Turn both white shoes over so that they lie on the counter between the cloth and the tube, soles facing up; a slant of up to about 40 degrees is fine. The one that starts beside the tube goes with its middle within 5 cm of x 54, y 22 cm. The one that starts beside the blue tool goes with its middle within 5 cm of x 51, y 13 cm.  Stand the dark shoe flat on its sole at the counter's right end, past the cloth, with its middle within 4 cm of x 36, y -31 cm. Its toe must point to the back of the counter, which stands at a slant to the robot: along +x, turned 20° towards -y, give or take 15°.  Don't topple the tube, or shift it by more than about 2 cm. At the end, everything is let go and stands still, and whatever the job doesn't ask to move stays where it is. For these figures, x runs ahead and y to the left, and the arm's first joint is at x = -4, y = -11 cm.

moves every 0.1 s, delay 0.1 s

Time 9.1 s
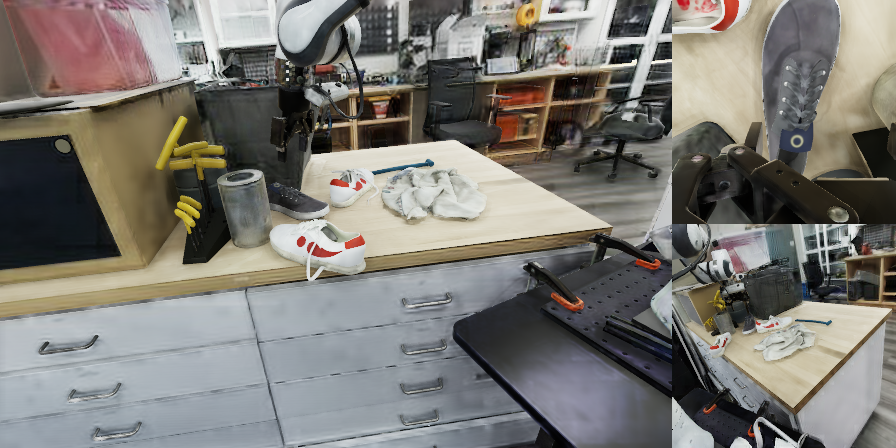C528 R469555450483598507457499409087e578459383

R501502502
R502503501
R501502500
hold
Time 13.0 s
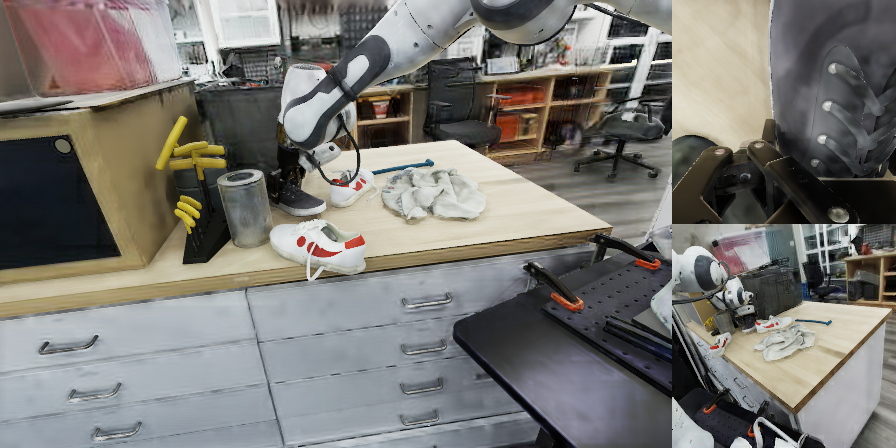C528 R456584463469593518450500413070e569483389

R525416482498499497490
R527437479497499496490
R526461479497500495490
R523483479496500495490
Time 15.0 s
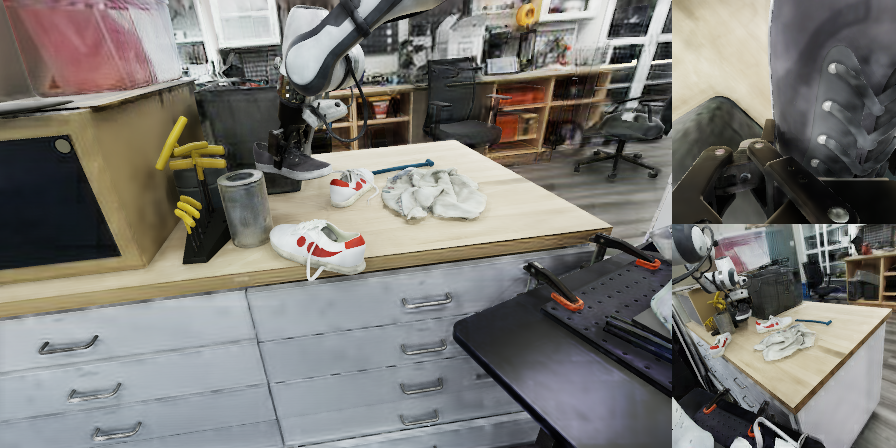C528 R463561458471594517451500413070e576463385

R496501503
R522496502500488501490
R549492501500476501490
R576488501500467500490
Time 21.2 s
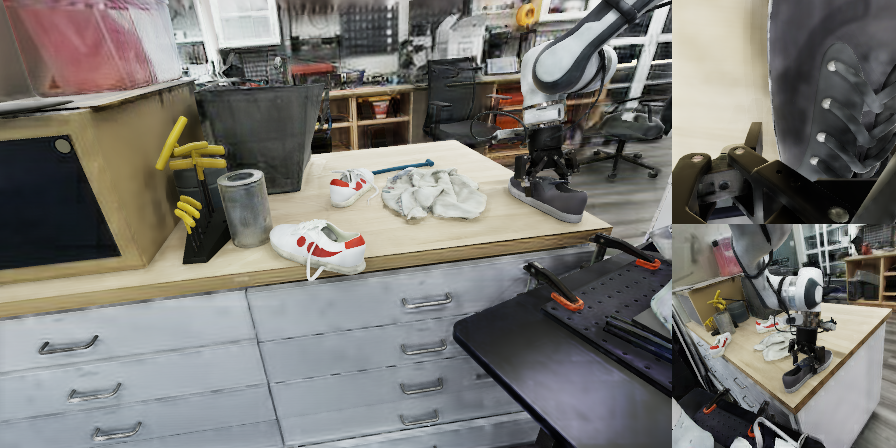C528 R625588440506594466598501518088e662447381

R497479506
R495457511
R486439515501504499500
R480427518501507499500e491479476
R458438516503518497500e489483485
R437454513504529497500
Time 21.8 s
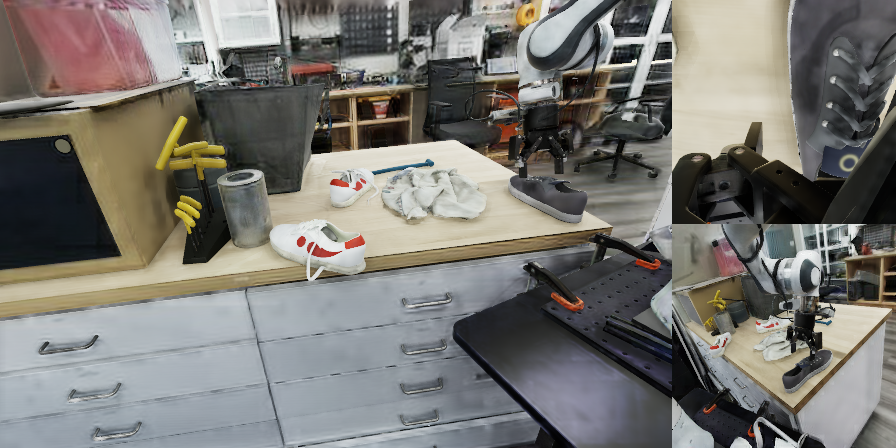C528 R619574444504594467599500512088e660443378

R421470509504538497500
R414477508504542497500
R411479511505543497500
R411478513506544496500
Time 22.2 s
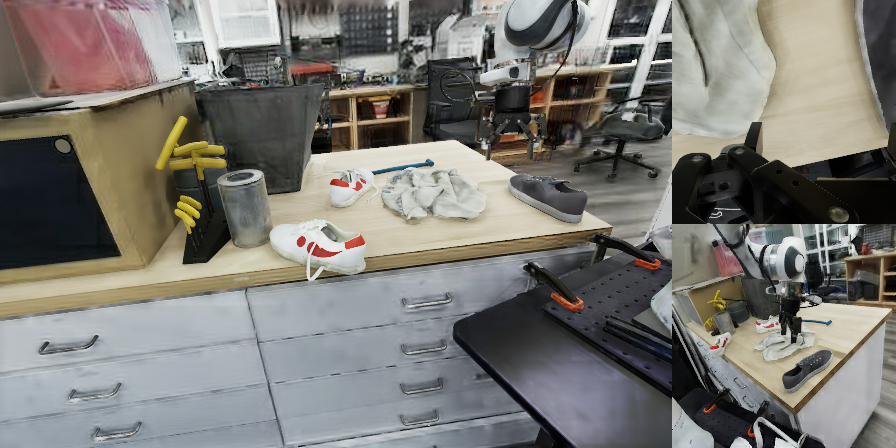C528 R596565445495595471597498476088e656441378

R412478511506545495500
R413478510506545495500
R415480504506546494500
R417482499506547494500
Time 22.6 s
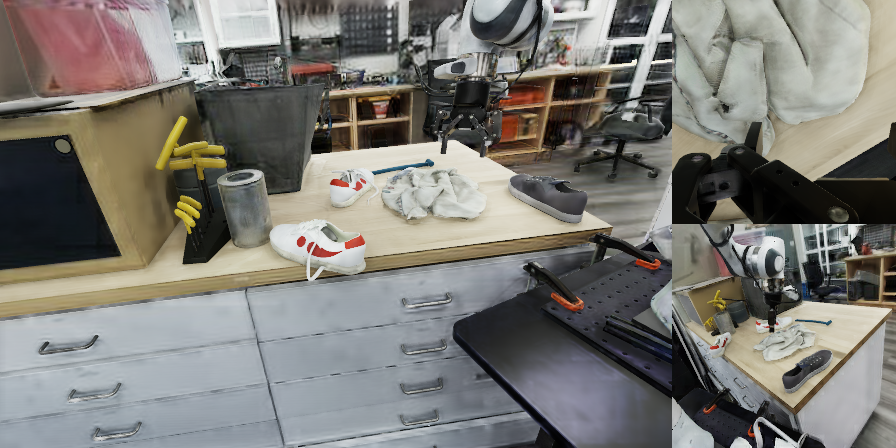C528 R568561446486597479577497437088e645438380

R419485490506549493500
R422487483506549493500
R428491471505549492500
R433494462505548492500
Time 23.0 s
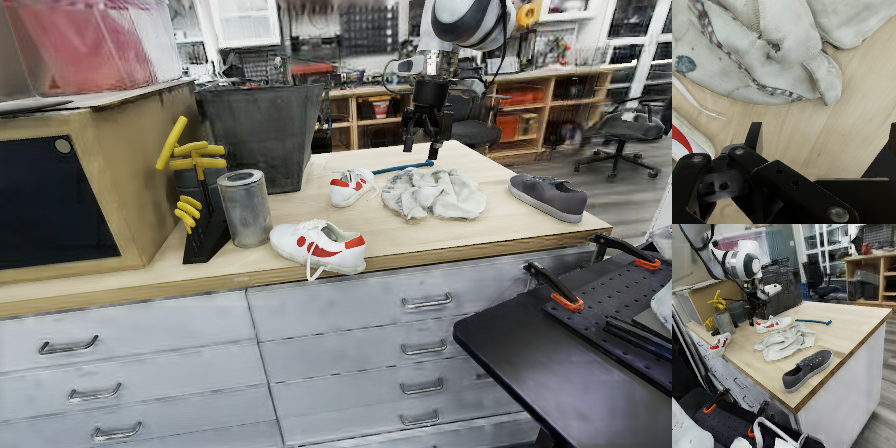C528 R541558440484598489539496408088e631435379

R439497454504547492500
R444499448504545493500
R448500445504544494500
R450501445505543494500
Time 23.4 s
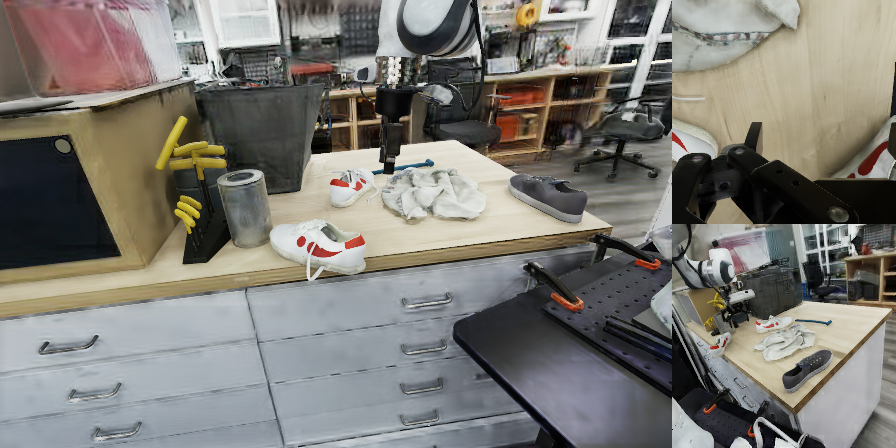C528 R521559423488599495494495400088e616433374

R456505447514537499500
R465507454521529502500
R477505465521520504500
R487504472523513506500
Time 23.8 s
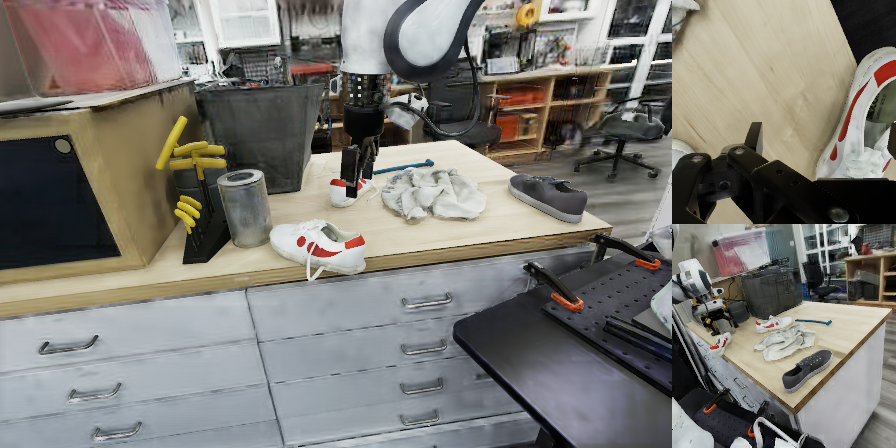C528 R507562405491599510460506408088e606432368

R494500482521508507500
R496501483523506508500
R496500482521505509500
R494501477514503518500
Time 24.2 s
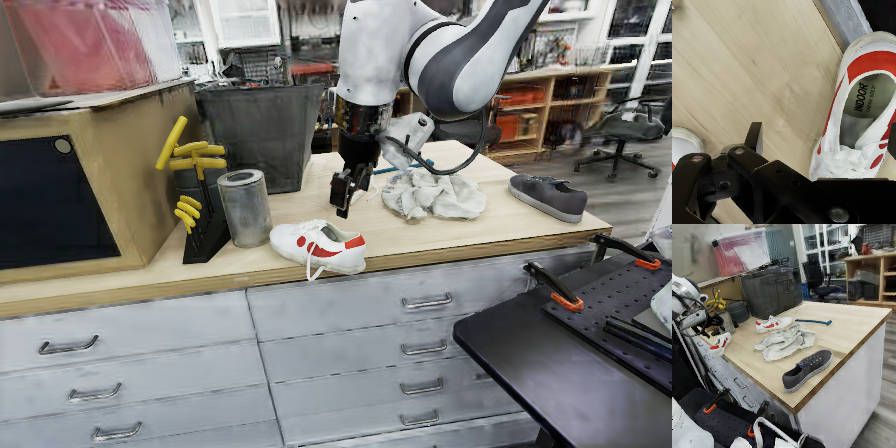C528 R504565397487594532452522415088e601431362

R492500478508502523500
R497501482502501523500
R499500486498501522500
R499500487496500519500
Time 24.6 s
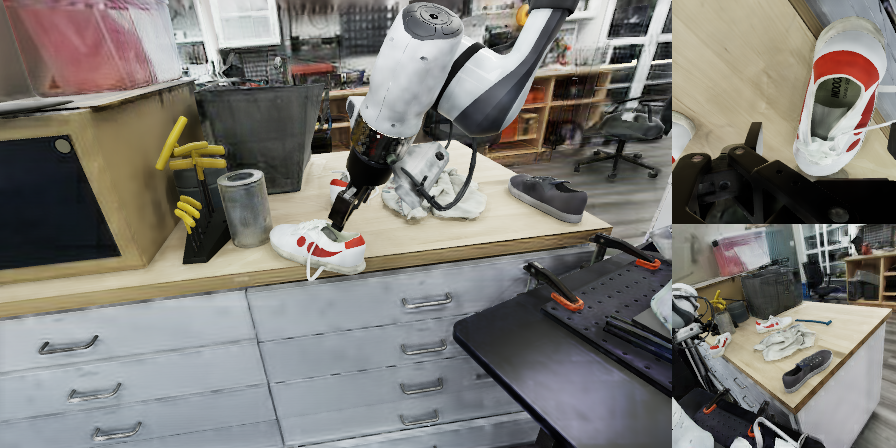C528 R502567391468586540447519417088e600431360

R497500486495500519500
R496500487494499518500
R495499491495500513500
R494498495495500508500
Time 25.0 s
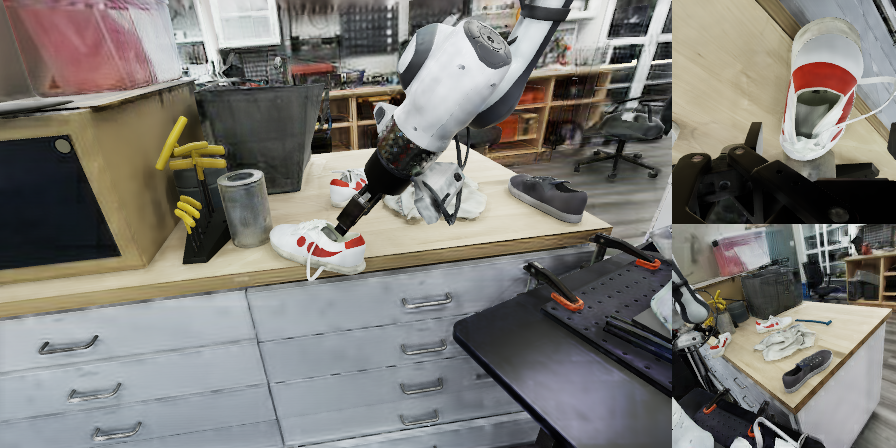C528 R503568387452580536446506416088e600431361

R493498497497500504500
R493497498498500502500
R492497499
R493497499
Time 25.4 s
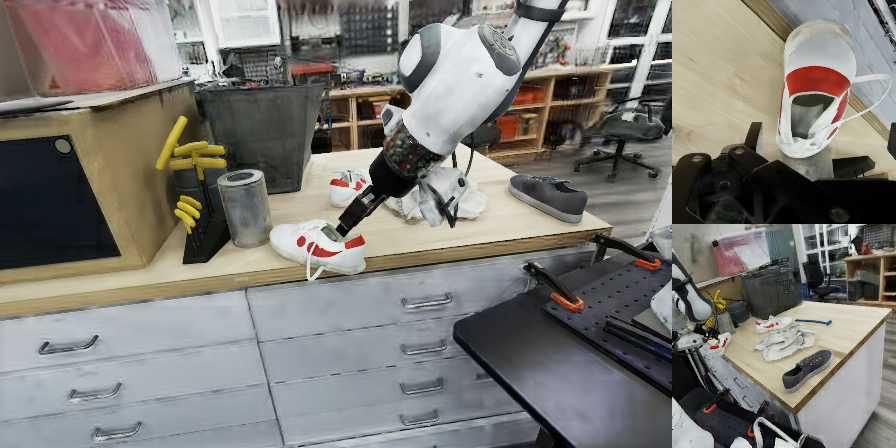C528 R503568387450579535445502416088e601431361

R494498499
R496499500
R498500500
hold
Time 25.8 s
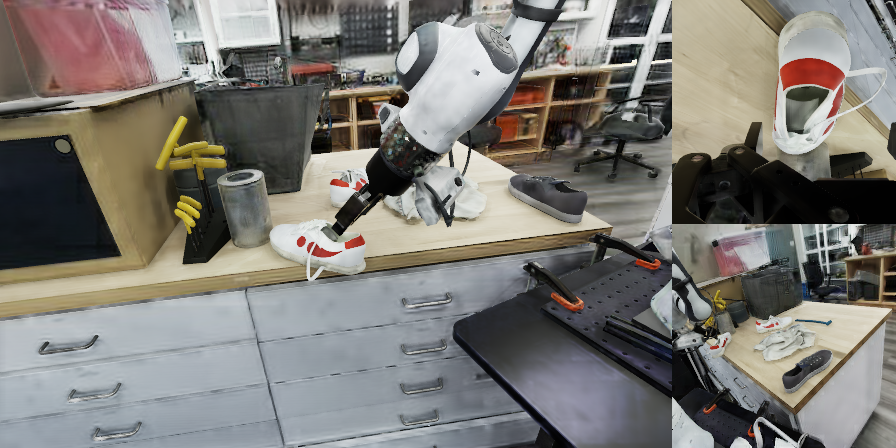C528 R501568386449579534445501416088e601432362

hold
hold
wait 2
R500513502
R500527503
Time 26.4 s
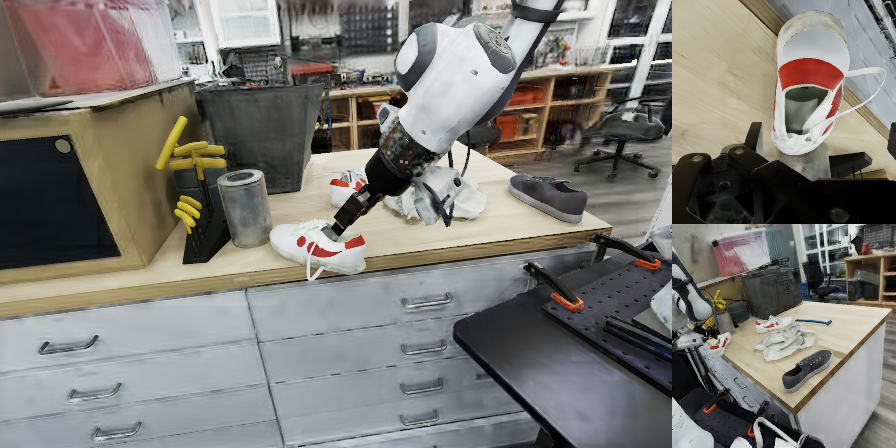C528 R501568386449579534446500416088e600432363

R499539504
R498547504
R496548503
R494546502
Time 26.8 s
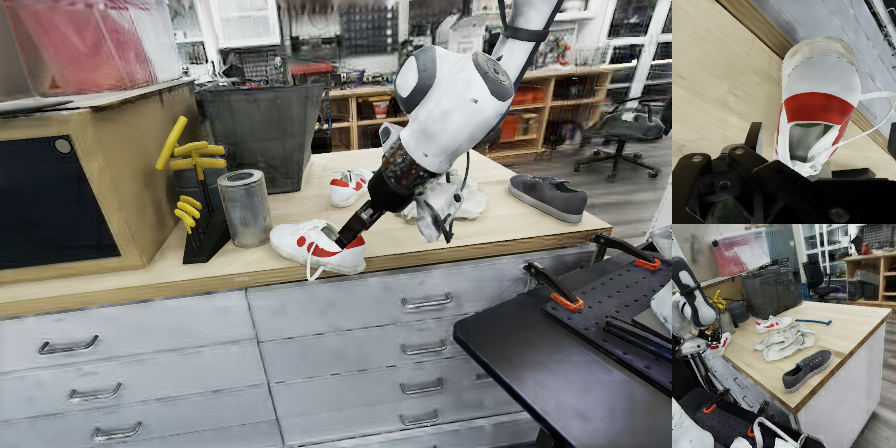C528 R502577387449579534446501416088e598436370

R494537501
R494528501e487521522
R495516501e491512511
R496507502
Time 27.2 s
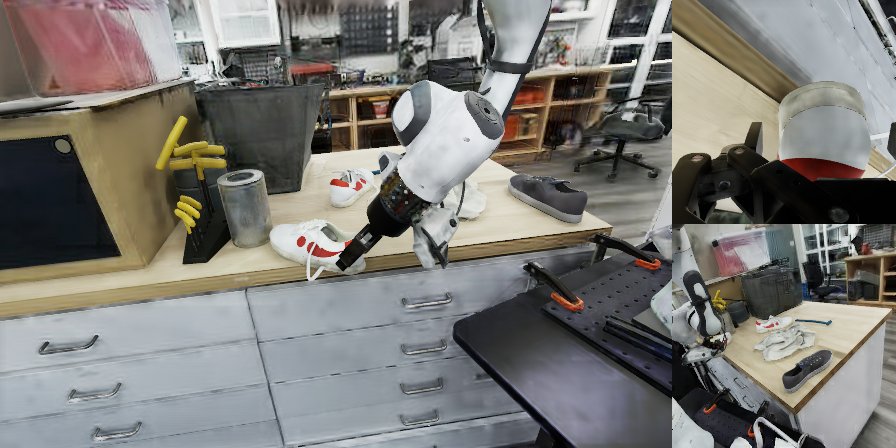C528 R501587387449580532446500416088e594443379

R498502504501500501460
R499501504502500501460
R500501503502500501460
R501502502502501500460
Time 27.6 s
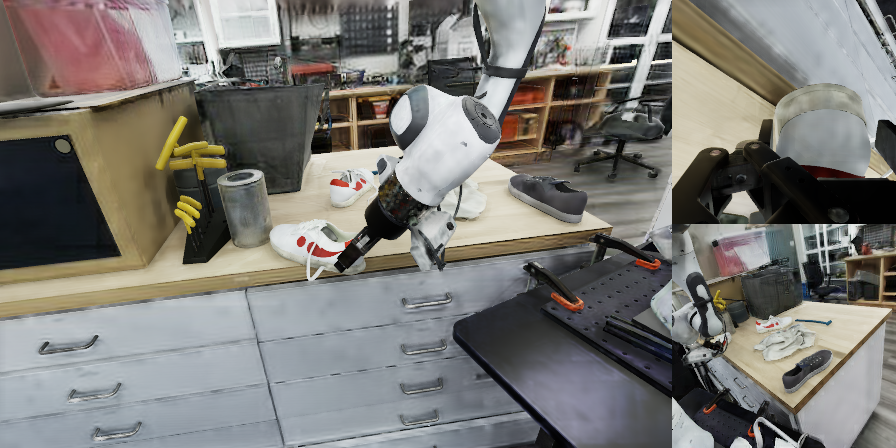C528 R500588387448579532447499415070e594445380

R501502502501501500460
R501502501501501500460
R501502501501501500460
R501502501
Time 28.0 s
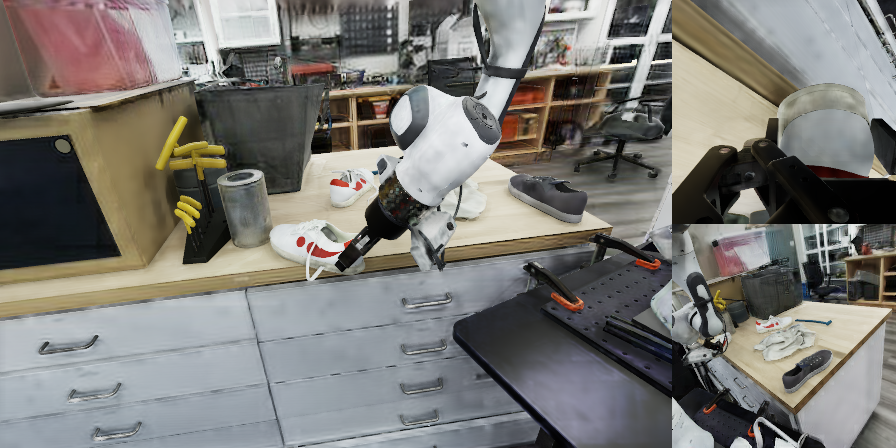C528 R500588387448579532447499415066e594445380

R501502501
R501502501
R501502501
R501490503503506502490
R501478505504512504490
R501465509508519507490
R502452511512522509490
R503443513516523511490
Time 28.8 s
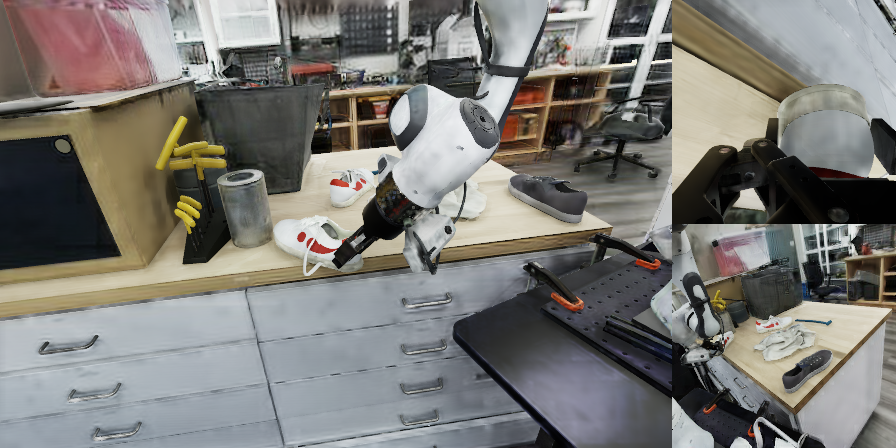C528 R499586389450577539437498422066e593443378

R505438513519523512490
R507438515520524512490
R508439516521524512490
R509452512516517509490
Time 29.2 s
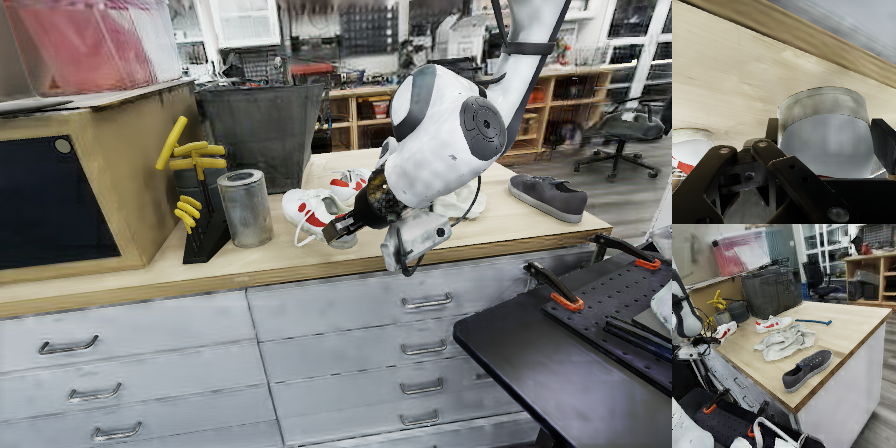C528 R497574392453565560421499439066e594437368

R509466508511510505490
R510478506507505502490
R511484507505503500490
R510486505505502500490
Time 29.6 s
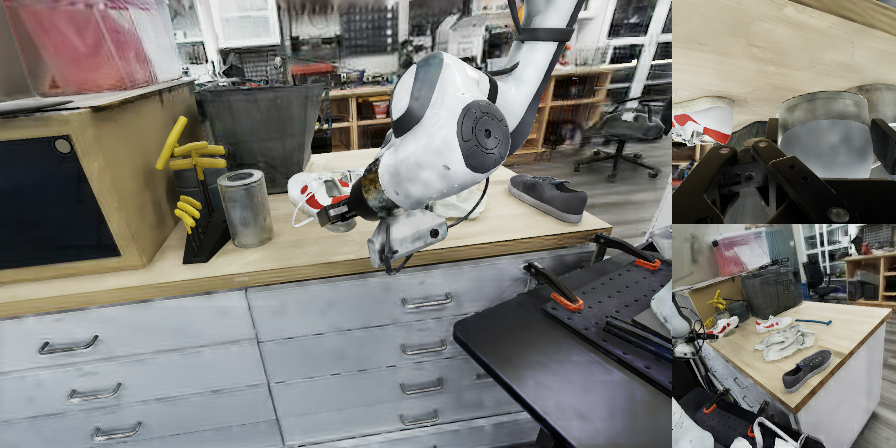C528 R497567393456557569415498447066e594435362

R510487505504502500490
R508487504504502500490
R505489502503501500490
R502493500
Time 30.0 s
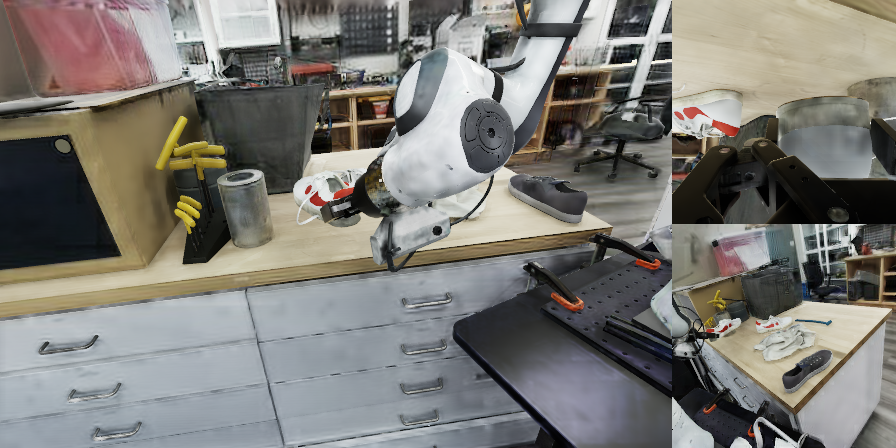C528 R499565395457555571414500449066e595433361

R501497499
hold
R499503500
R498503500
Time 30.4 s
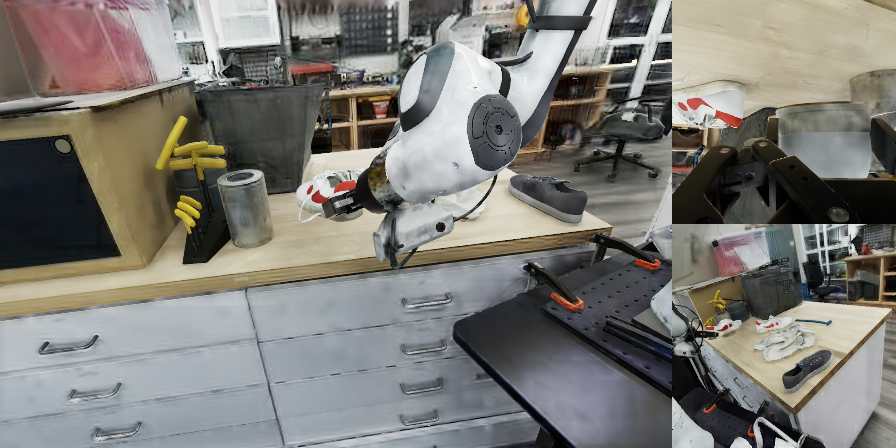C528 R500563395457554572414501448066e596432358

R498503500
R498503500
R498503500
R498503500
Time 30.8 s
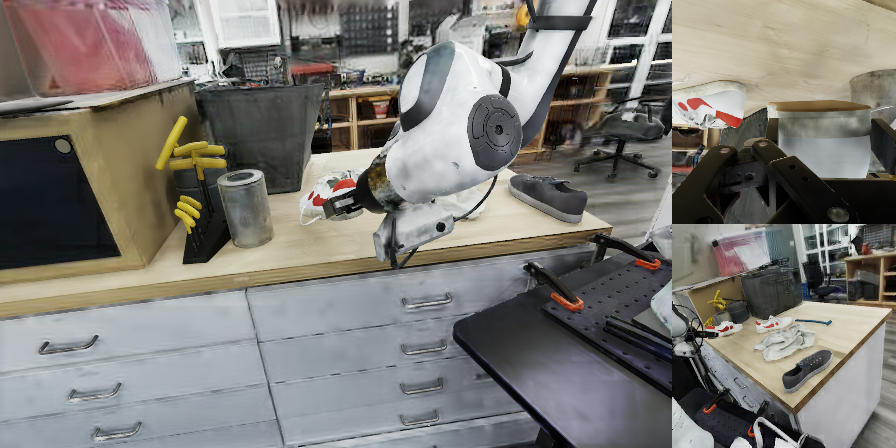C528 R500563395457554572414501448066e596432358

R498503500
R498503500
R498503501
R498502501
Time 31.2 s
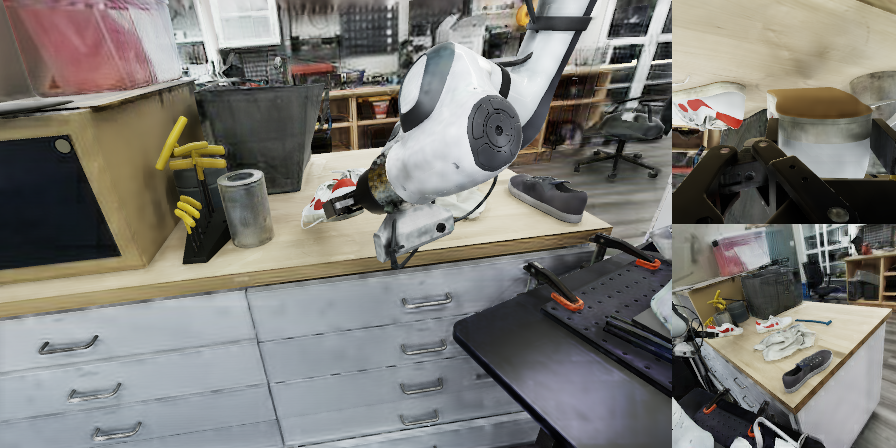C528 R500563394457554572414501449066e596432359

R497501501
R497500500
R497499500
hold
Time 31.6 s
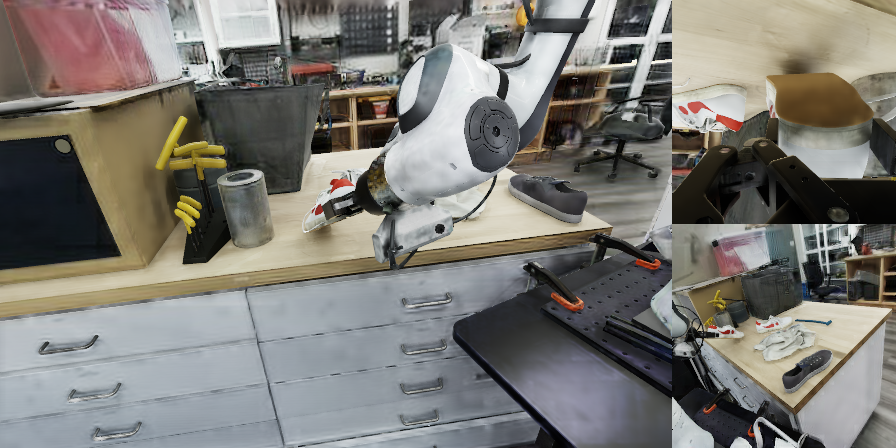C528 R500564395457555572414500449066e596433359

hold
hold
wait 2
R495498507508490487490
R489496515516481474490
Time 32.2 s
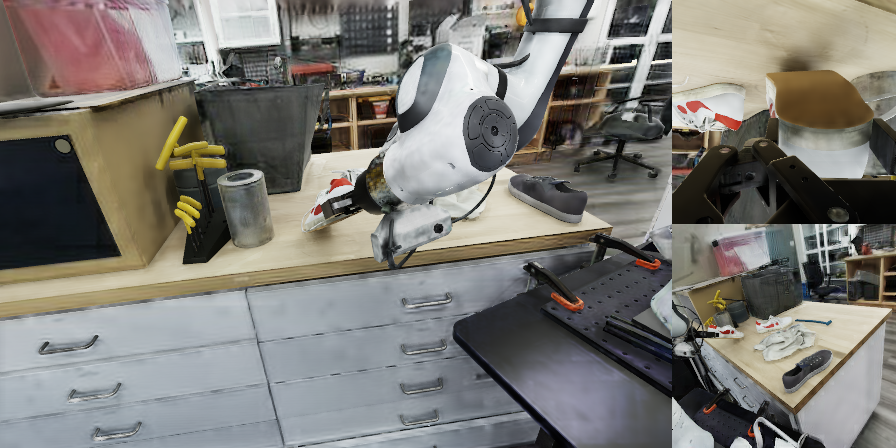C528 R499563395457554572415502448066e596433360

R484494523522475463490
R480494528525472459490
R479495529525471456490
R479497528525470455490
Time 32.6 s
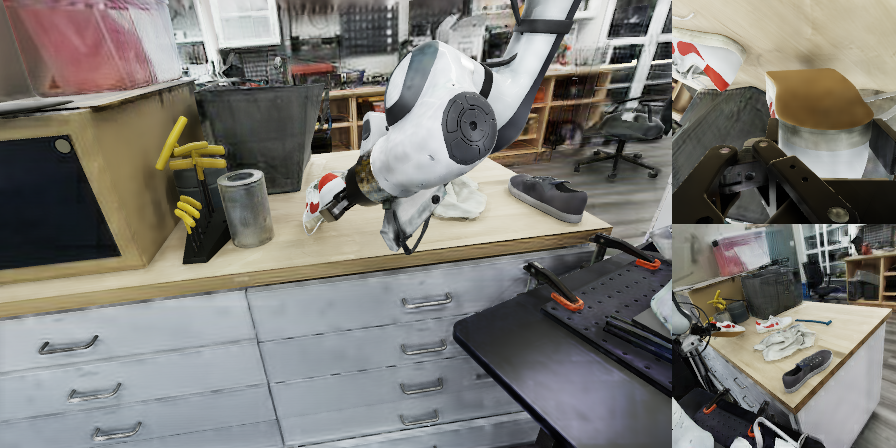C528 R496561401458552574436541435066e595434361

R479498526525470454490
R480499525524470454490
R481500524523469453490
R482501522523469453490
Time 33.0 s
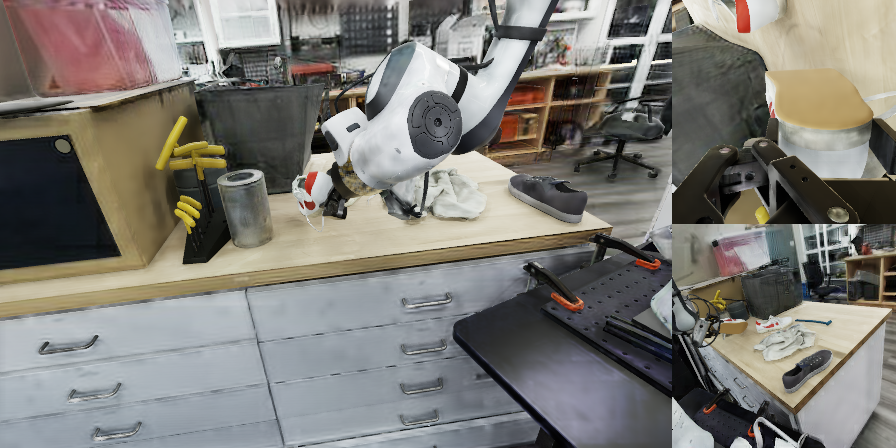C528 R491559409460550577483578440066e592436364

R486502517523470453490
R488504512523471453490
R492508503524471453490
R496511497524472452490
